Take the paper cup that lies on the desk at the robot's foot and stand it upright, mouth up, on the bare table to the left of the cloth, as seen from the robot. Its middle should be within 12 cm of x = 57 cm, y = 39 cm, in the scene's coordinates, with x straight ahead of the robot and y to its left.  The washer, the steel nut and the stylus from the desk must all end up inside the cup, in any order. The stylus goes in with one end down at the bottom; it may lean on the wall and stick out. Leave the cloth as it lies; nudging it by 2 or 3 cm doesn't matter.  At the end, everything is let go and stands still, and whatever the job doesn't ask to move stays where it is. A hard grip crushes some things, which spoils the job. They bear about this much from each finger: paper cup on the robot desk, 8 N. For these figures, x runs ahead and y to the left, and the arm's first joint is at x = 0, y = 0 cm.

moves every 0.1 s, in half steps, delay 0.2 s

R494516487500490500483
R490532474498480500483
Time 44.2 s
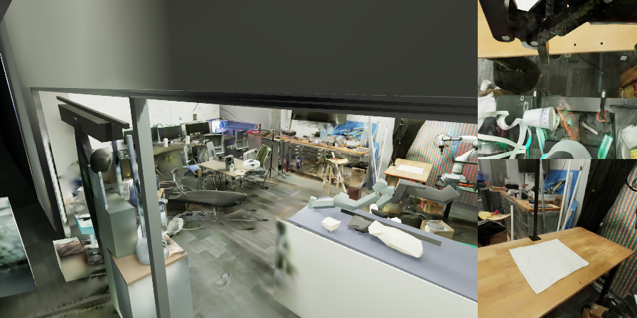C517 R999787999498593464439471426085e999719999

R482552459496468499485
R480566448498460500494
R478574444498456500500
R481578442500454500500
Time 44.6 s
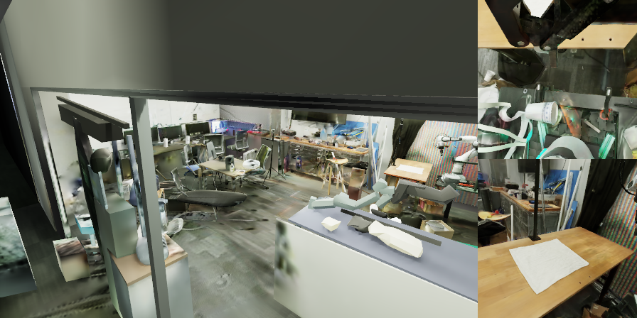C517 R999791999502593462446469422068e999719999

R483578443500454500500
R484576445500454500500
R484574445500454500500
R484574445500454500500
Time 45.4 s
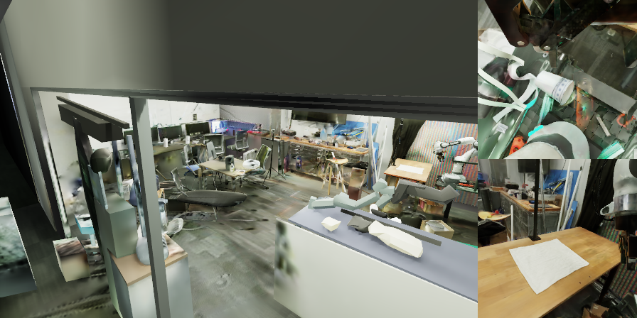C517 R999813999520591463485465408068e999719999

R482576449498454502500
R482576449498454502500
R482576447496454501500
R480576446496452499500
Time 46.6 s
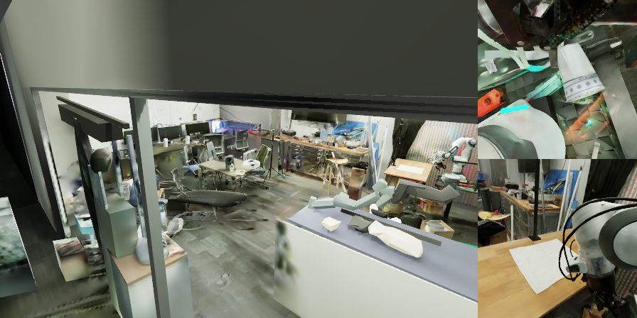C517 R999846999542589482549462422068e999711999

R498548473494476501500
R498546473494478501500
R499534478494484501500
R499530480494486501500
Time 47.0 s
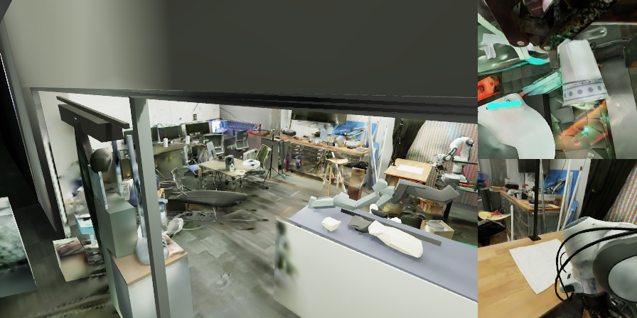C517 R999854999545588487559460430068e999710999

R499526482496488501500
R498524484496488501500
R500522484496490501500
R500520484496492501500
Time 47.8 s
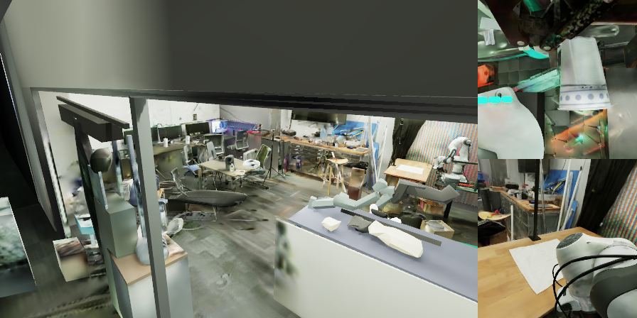C517 R999862999547588492567458439068e999710999

R502508490
R499504492
R499502492
R499500492
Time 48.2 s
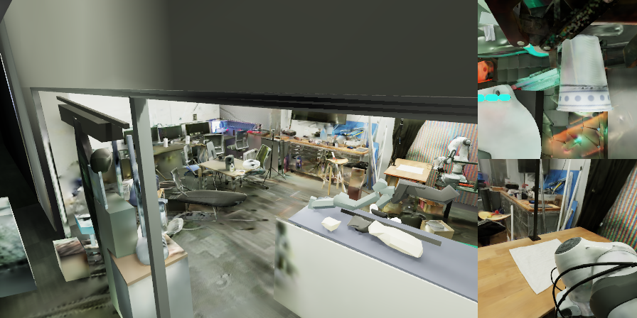C517 R999863999548588493569458441068e999710999

R497500491
R499500494
hold
hold
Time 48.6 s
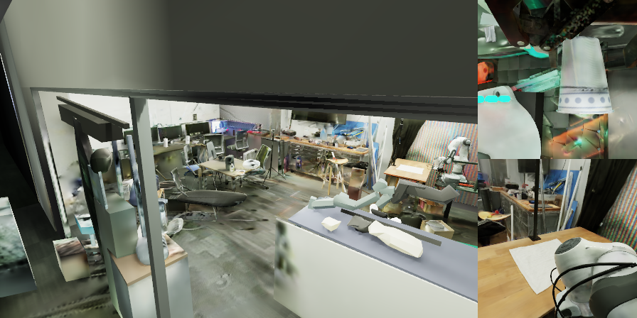C517 R999864999547588492569457442068e999710999

hold
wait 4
R509508507498502502500
R519518511495504503500
R530532515491504503500
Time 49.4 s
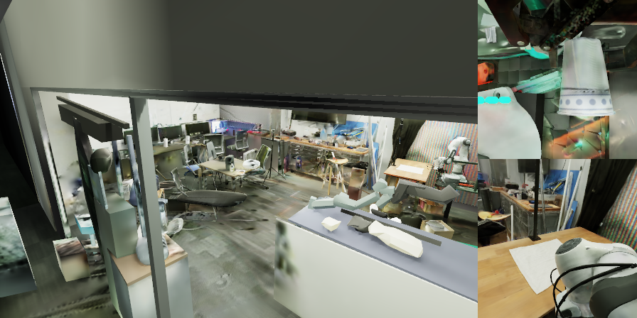C517 R999864999547588491569457442068e999710999

R538544518491506503500
R536552514494504501500
R535558507
R528554502
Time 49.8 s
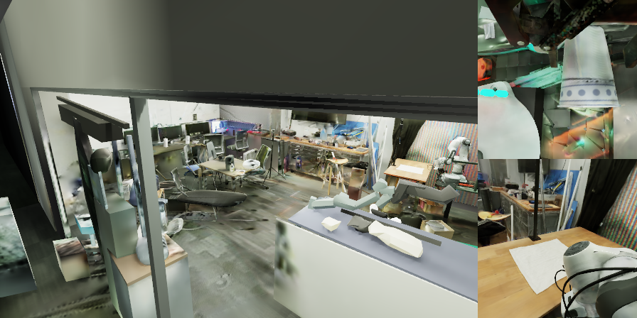C517 R999868999544589488570457442068e999710999

R522546501
R518540501
R516534500
R514530500
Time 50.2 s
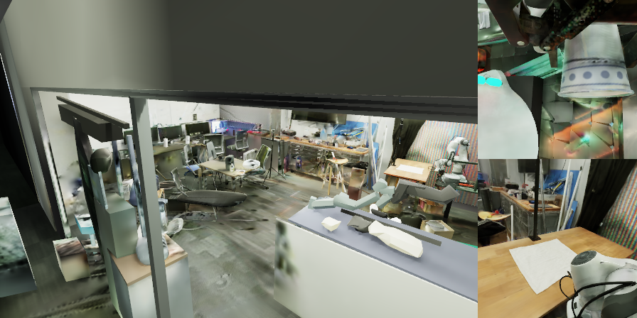C517 R999875999544589487569457442068e999711999

R512526500
R510522503511496496500
R507518505523492495500
R507514507535488495500
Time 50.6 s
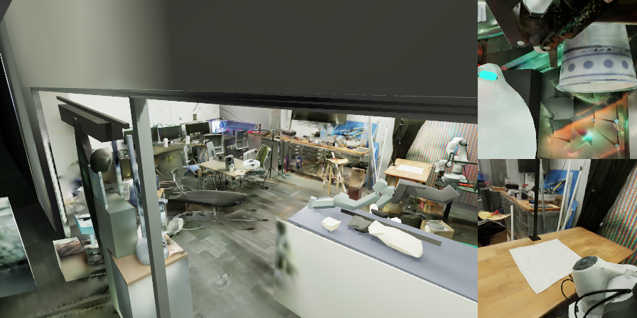C517 R999878999544589487569457442068e999712999

R507512507541486496500
R507512507545488497500
R507512509545490497500
R506510511533494497500
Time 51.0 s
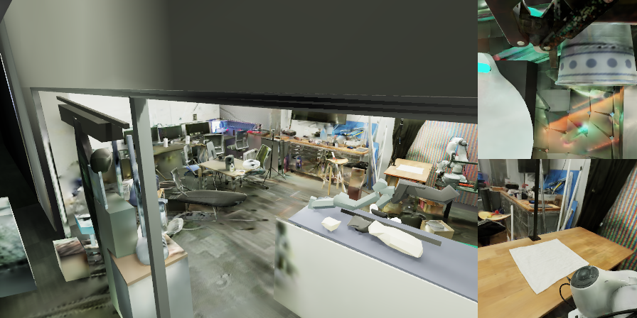C517 R999880999545589503572465440068e999712999

R506508513521498495500
R505506517513500496500
R503504519509500495500
R503500521509500495500
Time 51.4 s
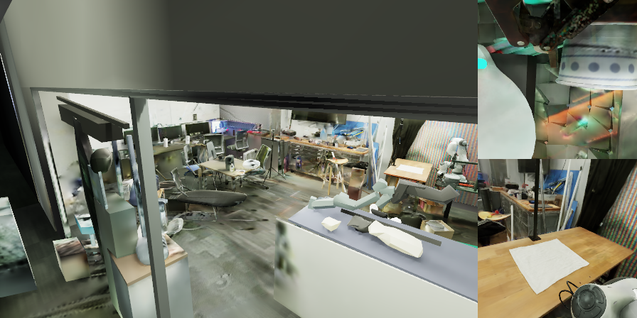C517 R999881999545588516574473439068e999713999

R503496523511500494500
R504492525516500490500
R504488527518500487500
R500482528523506483500
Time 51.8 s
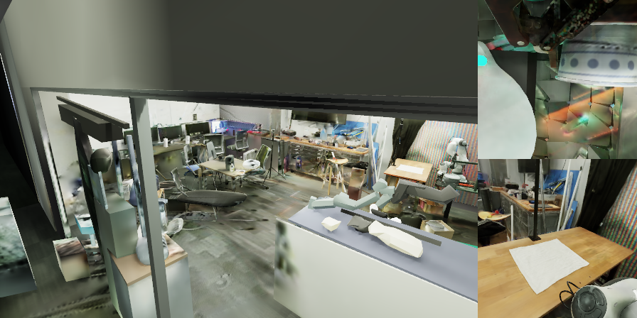C517 R999881999546587518574473438068e999713999

R496480526527512480500
R496476524530522474500
R497474520531530472500
R498472514529538470500
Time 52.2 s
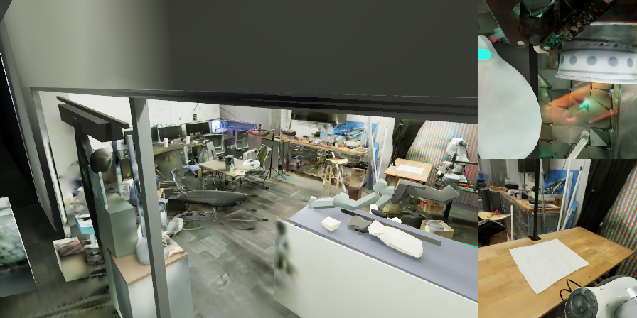C517 R999878999553582522570473433068e999713999

R498470512527540470500
R496458512525542467500
R496446514525542467500
R492432515520530473500
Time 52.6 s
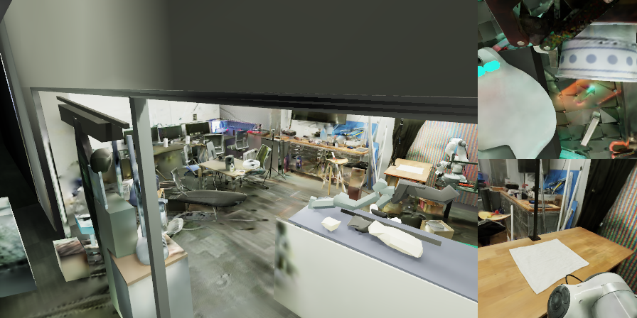C517 R999873999566572521554474420068e999715999

R486424514517518478500
R479426515515508484500
R473430516516502488500
R460438522519488495500
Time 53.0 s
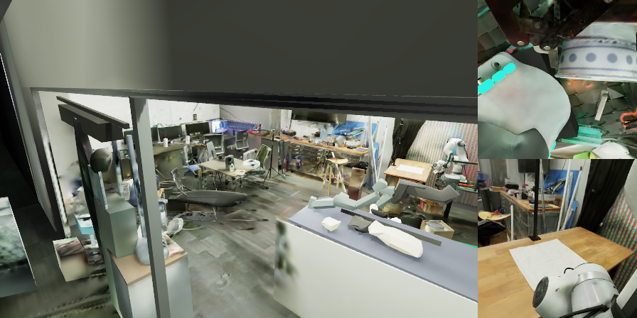C517 R999865999577562516540474412068e999715999

R449446527523474497500
R435454539526460500500
R426458545530452503500
R419460550532450503500
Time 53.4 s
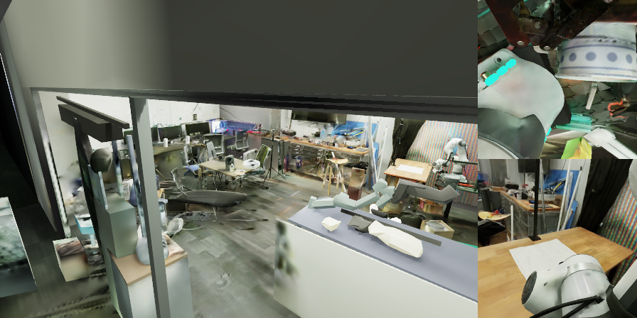C517 R999858999577559523544477413068e999714999

R415460552532450503500
R435468539526466502500
R440472537524468502500
R442474538524470502500
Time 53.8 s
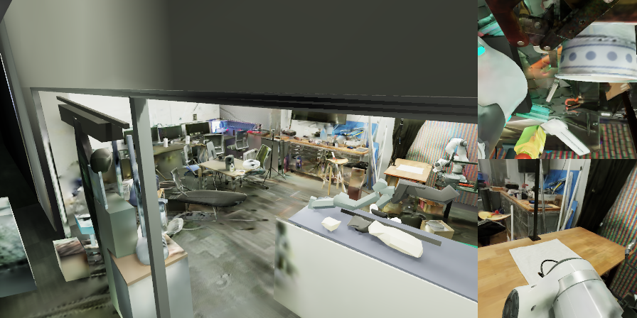C517 R999853999567558547565486425068e999714999

R442476538524470502500
R453480529522478501500
R458482524520482501500
R460484524520482501500
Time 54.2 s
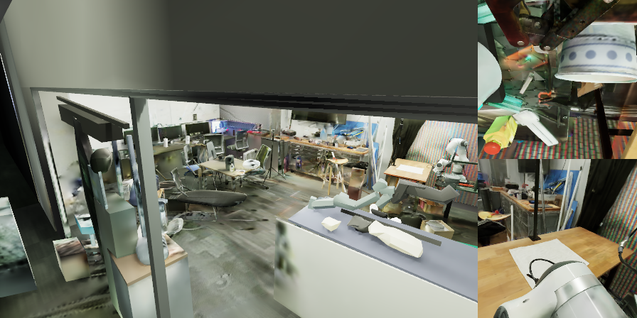C517 R999851999558556559575491435068e999714999

R460484524518482503500
R462486523518484503500
R464486521518486503500
R465486519518486503500
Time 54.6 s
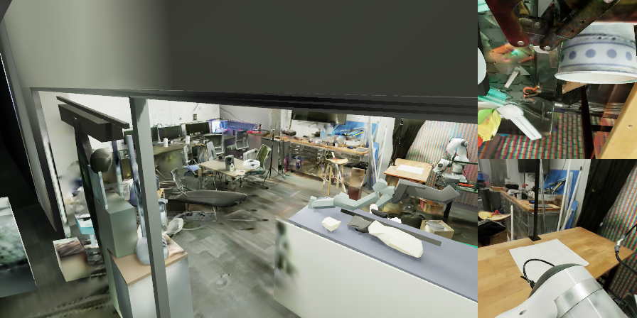C517 R999850999553554566580494441068e999714999

R465486519518486503500
R467486517516488502500
R472488514514492500500
R476490512514494500500
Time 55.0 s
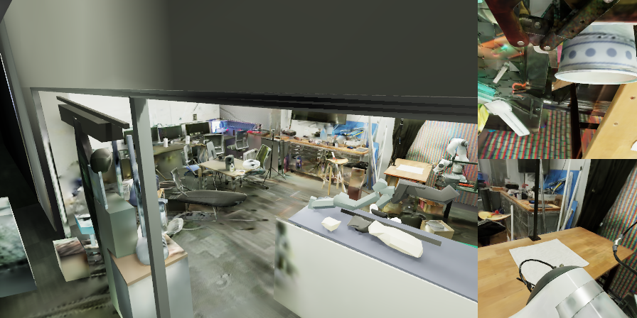C517 R999849999548552570584496446068e999714999

R478492511514496500500
R480492511512496502500
R480492511512496502500
R480492511512496502500
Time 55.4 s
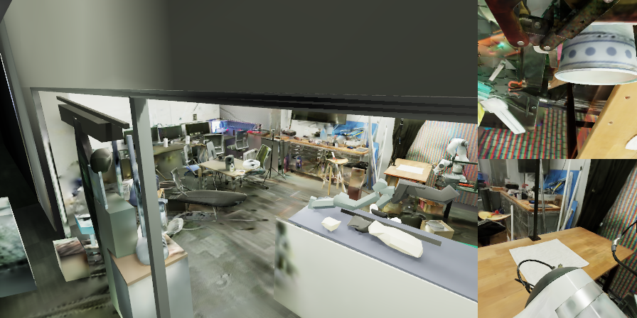C517 R999848999547552572585497447068e999714999

R485494508510498502500
R489498504508500501500
R495500503
hold
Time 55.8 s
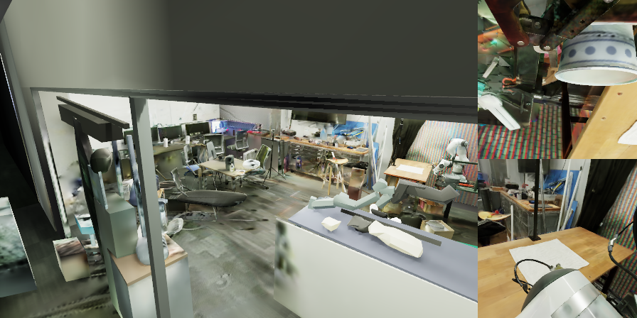C517 R999847999545549574586499448068e999715999

hold
hold
hold
hold
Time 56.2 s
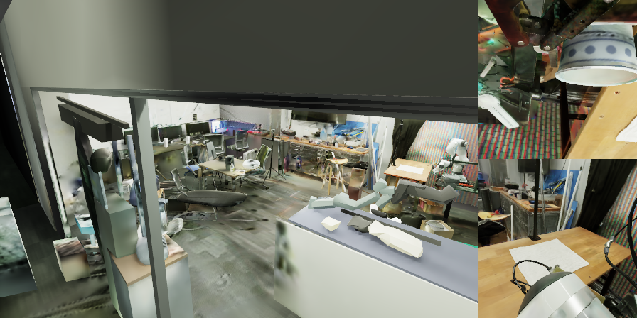C517 R999848999546548575585500448068e999715999

R481496507500496498500
R458492512502490498500
R435490516505484497500
R420490520507480495500
R412492521507480493500
R410494521507480491500
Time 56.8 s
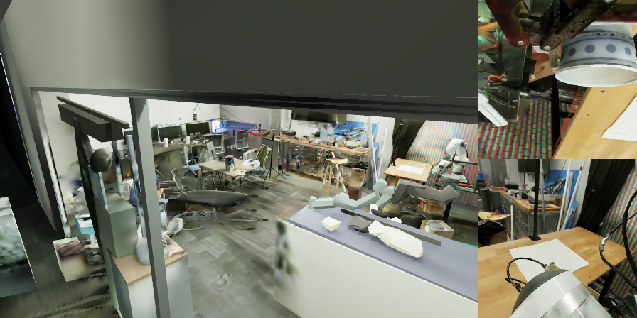C517 R999846999541546579588503452068e999716999

R408496520508480489500
R408496522508478489500
R408498522508478489500
R408496520507478491500
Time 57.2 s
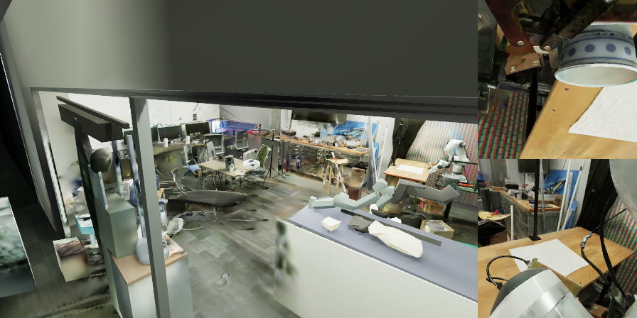C517 R999844999533542585593504462068e999718999

R408496520509480491500
R408496520509480491500
R408496520510478489500
R410498521508478489500
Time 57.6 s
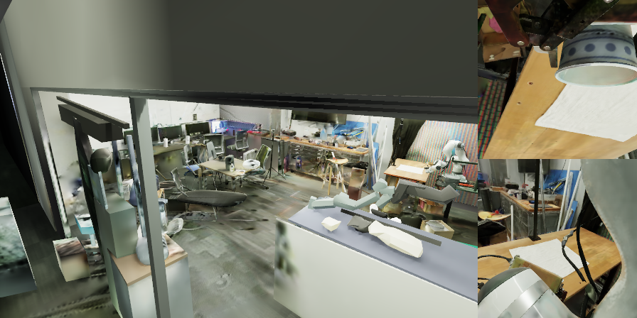C517 R999842999523537590596505473068e999721999

R410498521508478489500
R410498519508480489500
R408498518508480489500
R408500520510480489500
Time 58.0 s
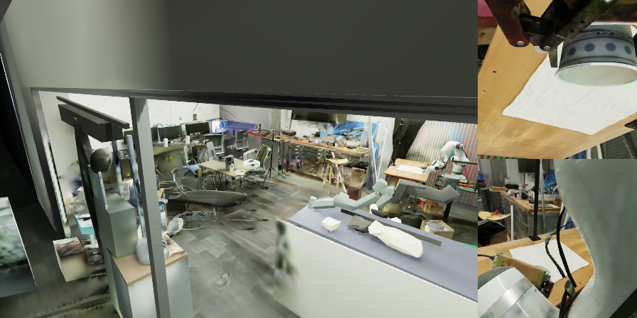C517 R999840999514531594599504484068e999725999

R408502520510478489500
R408504520507478491500
R408504520507478491500
R406506520505478491500
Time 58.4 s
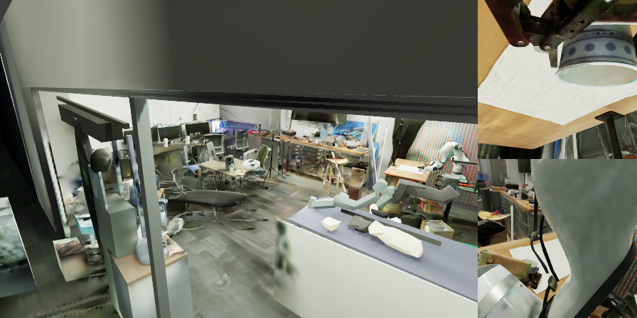C517 R999837999504525597600503495068e999728999

R406508520506478489500
R404510520506478489500
R404514520506478489500
R404516522504478488500
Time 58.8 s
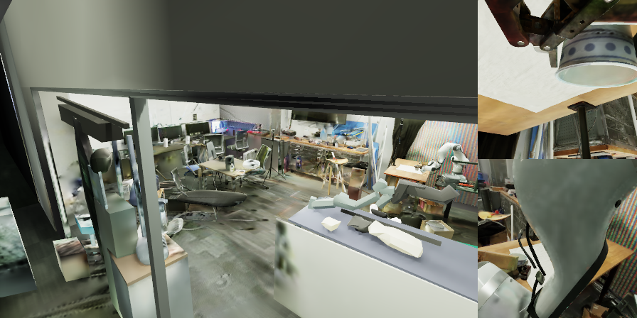C517 R999834999494519598600501506068e999732999

R413526523504478488500
R422534522503478490500
R440548521502484490500
R455556519497490491500
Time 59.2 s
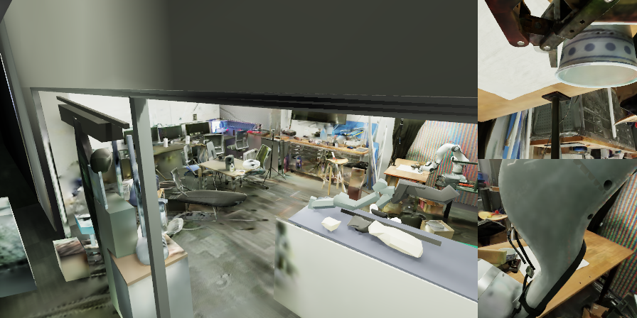C517 R999833999483514598599499517068e999736999

R467566517495494491500
R473570516495496493500
R483572507495498493500
R490574498495498495500
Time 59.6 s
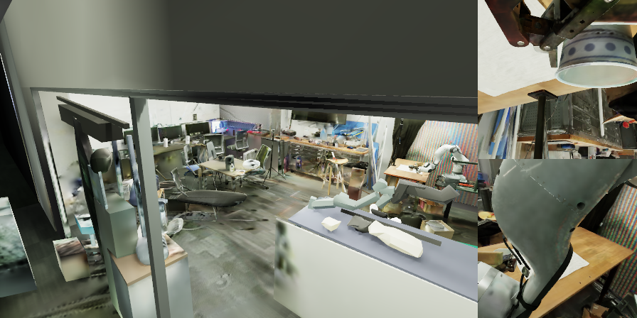C517 R999837999479512597598497522068e999740999

R496570485495498495500
R500564476494498497500
R500550476494498497500
R502540472494500499500
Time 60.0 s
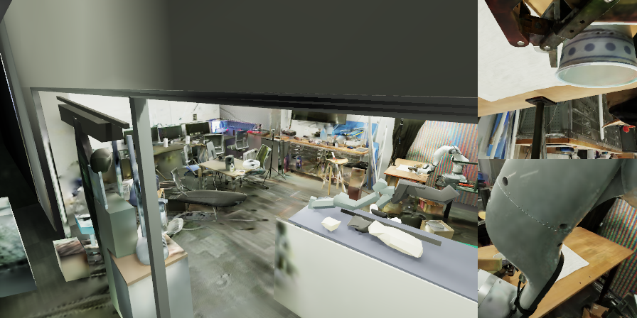C517 R999844999479512597597495522068e999745999

R506534475494500499500
R510532475494502499500
R511528479494502497500
R513528480496504497500
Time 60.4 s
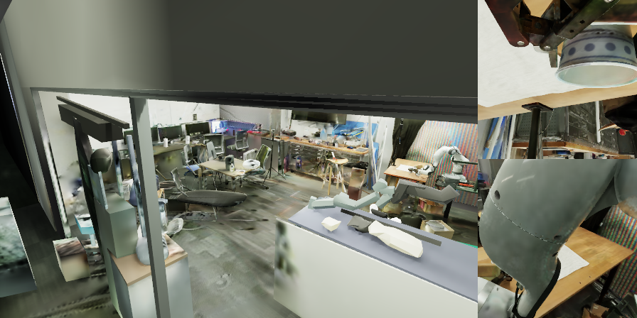C517 R999848999477512597597495524068e999747999

R515526480496504497500
R517528478496504497500
R518528476494504497500
R519526483494506497500
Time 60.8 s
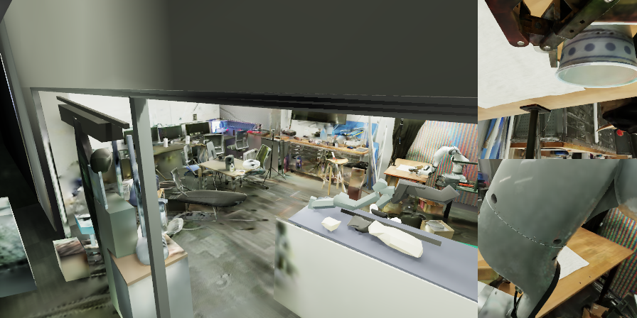C517 R999848999476512596597495525068e999747999

R518524489494506497500
R517522493494506497500
R515522494494506497500
R515522494494506497500
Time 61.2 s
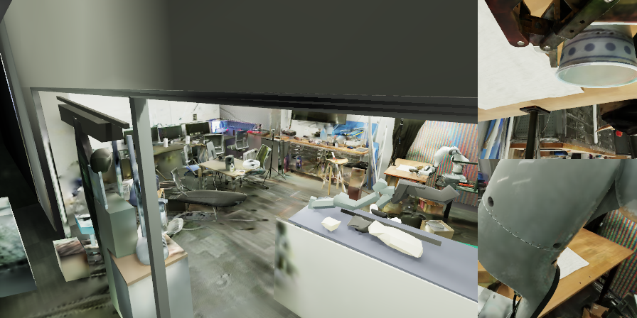C517 R999849999476512596597495525068e999747999

R515522494494506497500
R513520496
R509514497
R504508501
